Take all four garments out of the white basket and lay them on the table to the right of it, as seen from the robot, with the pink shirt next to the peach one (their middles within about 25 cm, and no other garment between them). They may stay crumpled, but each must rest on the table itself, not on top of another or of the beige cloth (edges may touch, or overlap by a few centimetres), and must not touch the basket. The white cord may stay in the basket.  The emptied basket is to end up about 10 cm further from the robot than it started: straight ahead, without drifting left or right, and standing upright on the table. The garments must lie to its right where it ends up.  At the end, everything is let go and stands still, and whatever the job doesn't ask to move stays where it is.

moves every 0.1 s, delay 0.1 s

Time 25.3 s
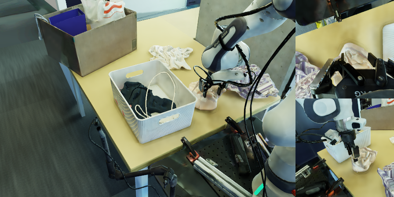C540 R576693488500600500403500478069e602546408

R500501502
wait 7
R499501501
R499501501
hold
hold
hold
R500492501500501500500
R500482501500503500500
R500460500500506500509
R500439496499509499509
R495419493499513500516
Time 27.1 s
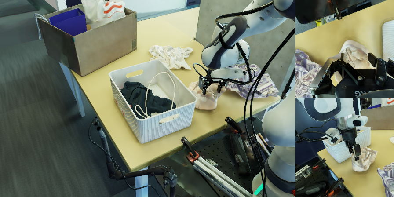C540 R576689490500600501402500480074e603545406

R489406490499516500509
R471418488499525500508
R456436486499534501500
R436463486498541501500
R423484487497545501500
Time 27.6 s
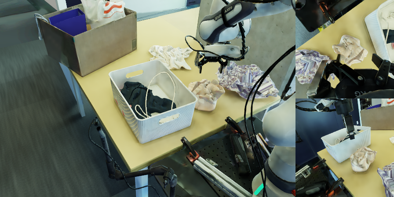C540 R568662491501600503400500507087e603540391

R416495490496546501500
R414501493496547501500
R415504497497548500500
R417505500497548499500
R425514500497548499500
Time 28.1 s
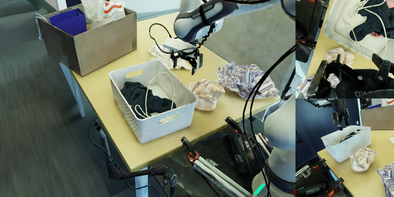C540 R537658488499600503421497561087e597542396

R433522501496548499500
R449542500496545499500
R462559500497543498500
R477564501498537498500
R487563503499531498500
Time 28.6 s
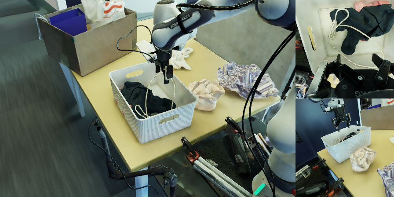C540 R515670487499600500466499594087e588549408

R493549503500523499500
R496535503500517499500
R497518502501510499500
R498506501501506499500
R498499500501503498500
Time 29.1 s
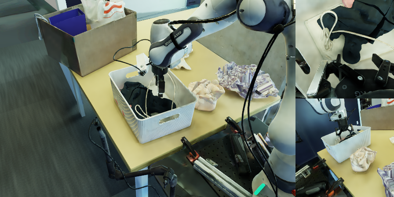C540 R513687487499600499490501600087e582556416

R498497499
R499498499
R500499498
R501499497
R501499498
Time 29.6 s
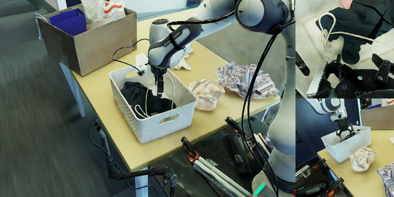C540 R512687488499600500492500600087e581557416

R502499498
R502498499
R502498499
R502499499
R501499499
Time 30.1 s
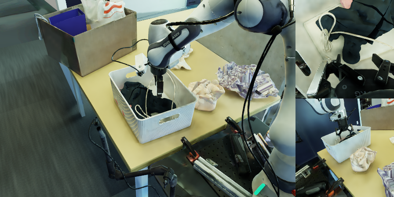C540 R512687488500600500492500600087e580557415

hold
R501507499
R501514499
R501530499
R500545499
R499551500
R497552501
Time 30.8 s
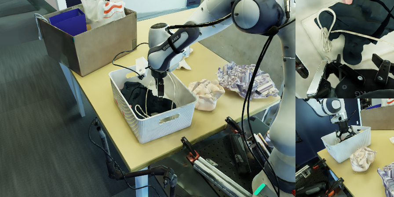C540 R514693487502600499492501600087e579559417

R496549501
R495544503502501502500
R494537504502501503500
R493530505502501503500
R494520505502500502460
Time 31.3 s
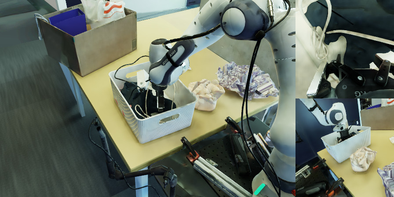C540 R514709486502600499493502600087e575566423

R494512505502500502460
R494507505502500502460
R494505505501500502460
R494505504501500502460
R495506504501500502460
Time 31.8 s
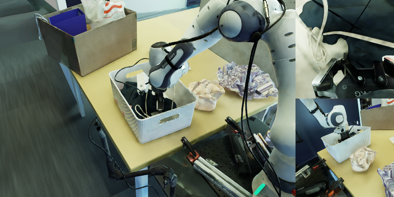C540 R514711486502600499493501600052e574568424

R496506503501500502460
R497505502501500501461
R498504501500500501470
R498503501500500501470
R498503501500500501470
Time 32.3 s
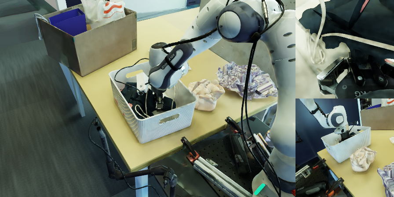C540 R513712487501600500493500600029e574569424

R498502501
R498502501
R498502501
R499502501
R499502501
R499502501
R499502501
R499502501
R499502501
R499502501
R499502501
R499502501
R499502501
R499502501
R499502501
R499502501
R499502501
R498491502
R497481502
R495456503
R494432503
R495407499
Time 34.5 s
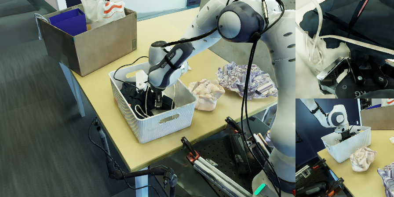C540 R511709489499600501493499600029e574567423

R496390495
R498383492497499499490
R500383490497499499490
R501387489496498499490
R501390489496498499490
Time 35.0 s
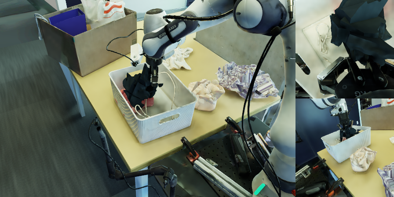C540 R507674494500600503495497600029e580556413

R500393489496498500490
R498394490496497500490
R499394492496497500490
R500394494496497500490
R513402508498497500490
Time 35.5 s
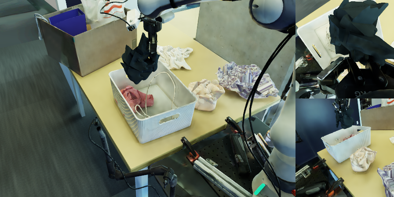C540 R505636495501600504495496600029e585549406

R525411520499497501490
R545437537502496501490
R560458550504496500490
R570479556506496500490
R573490558507496499490
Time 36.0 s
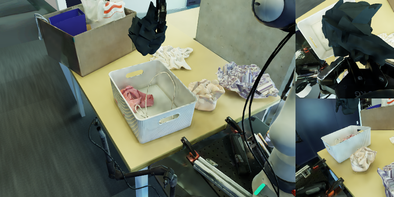C540 R517611510499600509495490599029e587549407

R571495559508496499490
R570497559509496499490
R569498559509496500490
R568497559509496500490
R568496559509496500490
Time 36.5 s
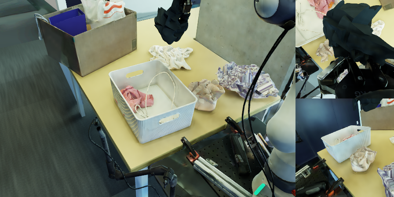C540 R544611536500598522495478597029e593550412

R567495561509496500490
R566495562509496500490
R565495564509496501490
R563502564509495501490
R561509565509495502490
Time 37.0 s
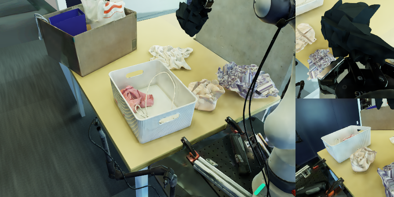C540 R571613561501594535493465594029e598556422

R555526561507496502490
R550540558505496502490
R540557550503497502490
R532567545501497502490
R526572538501497502490
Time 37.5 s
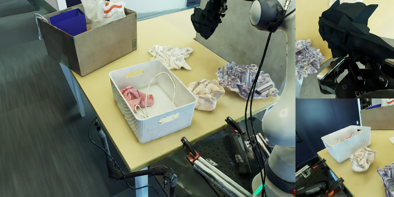C540 R593630583501591542492458591028e603569435

R522573534501497502490
R519567526501497502490
R518560519501497502490
R516553510501497502490
R515549504501498503490
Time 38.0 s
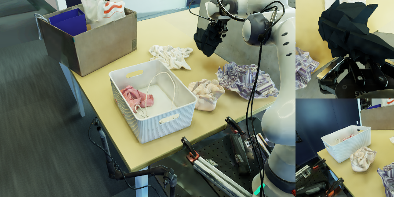C540 R601662592501591542491458590028e606588446

R514548499500498503490
R514549495500498503490
R513549492500498503490
R512548491499498503490
R510536491499498503490
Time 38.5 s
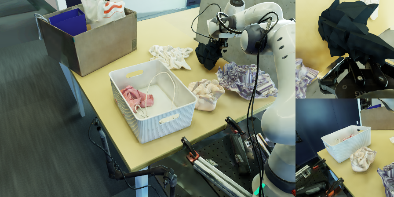C540 R607686593501590543491457590028e608598450

R507525493499498503490
R504509495499498503540
R501498496499498503540
R500492497499498503540
R499490497499498503535
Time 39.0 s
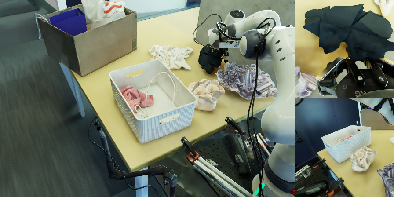C540 R610697591501590543491457590039e609603451

R499490496499498503527
R499491496499498503518
R500491496499498502509
R501493495
R500496494
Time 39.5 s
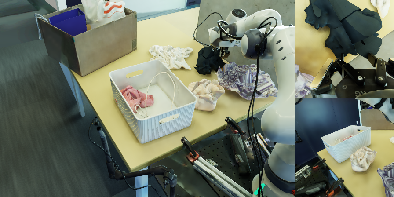C540 R609695592499590544491456589070e610603451

R499500493
R499502494
R499502495
R500501497
hold
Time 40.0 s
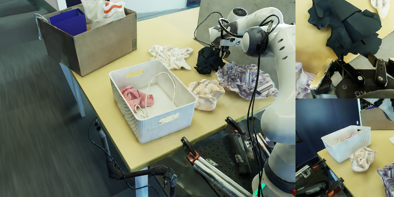C540 R609694591498590543490457590070e610601451

hold
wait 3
R499491498
R498482495
R495461488500500500508
R493443481500500500508
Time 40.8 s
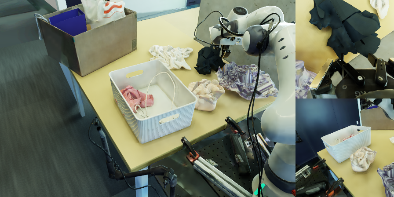C540 R609692590498590543490457590071e610597450

R487428472500500500514
R482419463499501500507
R467431449496500500508
R455445439493500499500
R443469433491500498500
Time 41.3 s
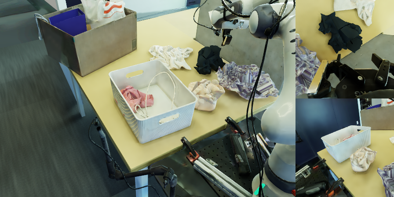C540 R601666582496590542488457590087e607577441

R437487432490500498500
R435497434491500497500
R437501437492500496500
R439500440492500496500
R439498442493500496500
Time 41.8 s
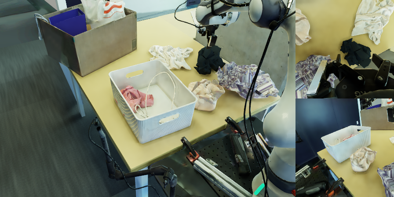C540 R574661558495595530483470594088e598561428

R439495445493500496500
R438494447493500496500
R437494448493500497500
R436495450494500497500
R435495451494500497500
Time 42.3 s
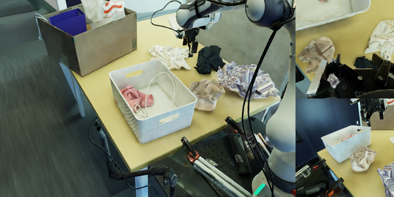C540 R547661534496599517478483596088e591555419

R434495452494499497500
R433495453494499497500
R433495455495500497500
R433504458494500497500
R433512462494500497500
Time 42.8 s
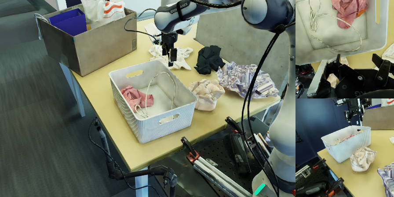C540 R521661510498600504472495596088e584554414

R444534475496501498500
R454556489
R470566504500503500500
R479568515502504501500
R485555520504504501500
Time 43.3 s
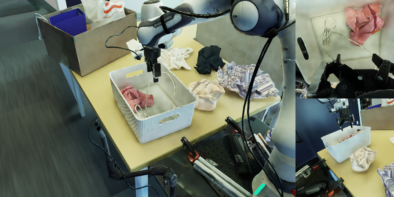C540 R505674494501600496469504595088e577558414

R487541521504504501500
R488522521505503501500
R489509521505503501500
R489503521505503501500
R489501521505503501500
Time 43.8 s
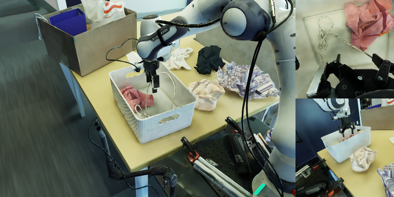C540 R504687494501600495470505595088e574563419

R490502520505503501500
R490502520505503501500
R492504517504502500500
R494504513503502500500
R496504508
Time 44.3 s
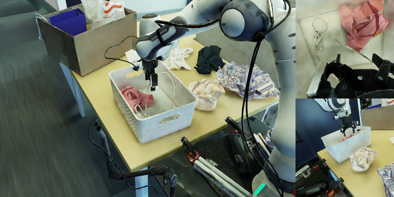C540 R503686498500600499472501596088e573565420

R498502503
hold
R501498499
R501498498
R502498498
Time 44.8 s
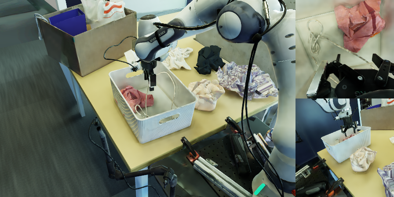C540 R501687500500600500473500596088e572567421

R502498498
R502498498
R502498498
R502498498
R502498498
R502498498
R502506499
R501514500
R501530501
R499544503
R498551505500499500500
R497553505
R496549506
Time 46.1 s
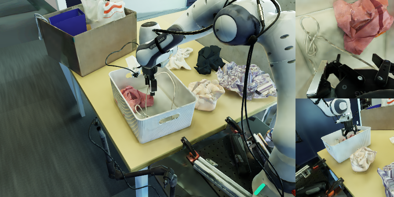C540 R503697499500600500473501596088e570570423

R495545507
R494537508
R494531508
R494521507501499501460
R494514507501499501460
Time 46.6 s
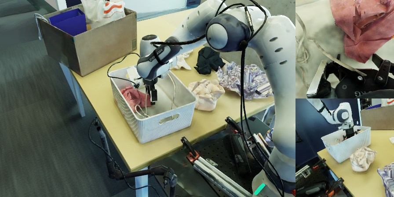C540 R503710499501600499473501596087e567577426

R494509506500499500460
R495506506500499500460
R495507504500499500460
R496509503499499500460
R497508503499499500460
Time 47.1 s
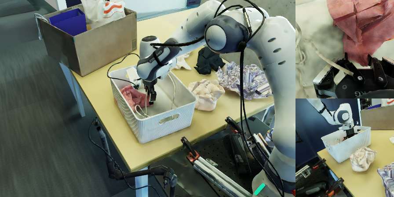C540 R502711500500600500472500596049e567578427

R497505503500499500460
R497504503500499500460
R498504502500499500460
R499504501
R500504500
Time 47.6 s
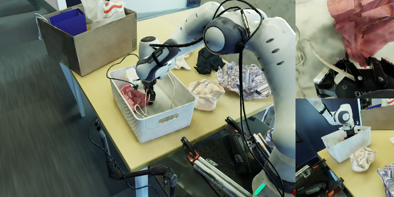C540 R502712501500600500472500596047e566579427

R500504500
R500504500
R500504500
R500504500
R500504500
R500504500
R500503500
R500503499
R500504499
R500504499
R500503499
R500503499
R500504499
R500504499
R500503499
R500494500
R500485500
R499463500
R499441500
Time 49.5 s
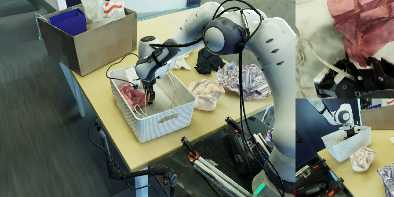C540 R501711502500600500472500596047e566579427

R499417498
R499400496
R501393493
R502393490
R503396489
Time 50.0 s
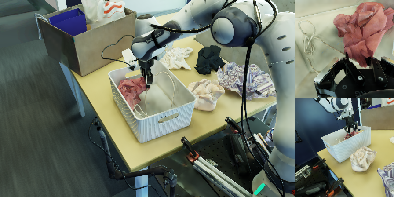C540 R498685505501600502472498596047e570570422

R503400488497500501490
R503402489497500501490
R503403491497500502490
R516410500497498502490
R530417510498495502490
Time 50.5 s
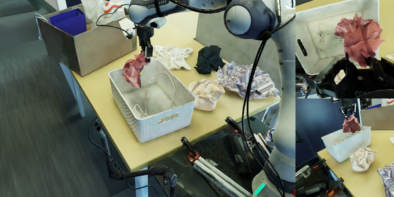C540 R498649506502600503472498596047e575560416

R551441524499492502490
R567461534500490502490
R576481539500489502490
R579491538500488502490
R577495537500487502490
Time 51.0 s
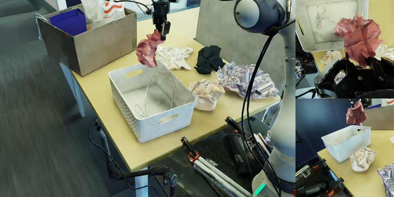C540 R518631520502600505463496593047e582556416

R574496536501487503490
R572498537502487504490
R571500538503487504490
R566517537503488504490
R561532535503488504490
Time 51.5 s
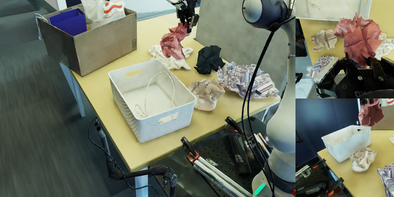C540 R548631538502600508449494586047e590557421

R543555524502491503490
R528572514501495503490
R512582504500497503490
R503585497500498503490
R502577495500499503490
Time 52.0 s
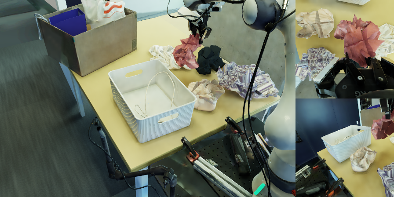C540 R563655549501600510442492581047e594563429

R504568494500499503490
R506556494500500503490
R509548494501500503490
R511544495501500504490
R512543494501500504490
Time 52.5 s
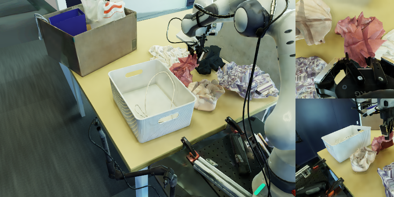C540 R564683549501600509441493581045e592572436

R513542494500500503460
R513542494500500503460
R510534495500500503460
R508526495500500503490
R505512496501501503536
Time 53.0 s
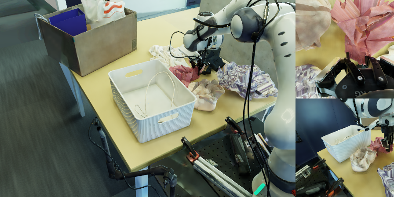C540 R568701548500600509441493580043e592579440

R503501497501501503536
R502495497501501503536
R502492496500501503529
R502492496500501503521
R502492496500501503512
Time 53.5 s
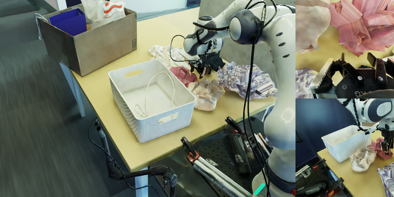C540 R568705548500600510441492580071e592581441

R502492496
R502493495
R501495494
R499497493
R498499495
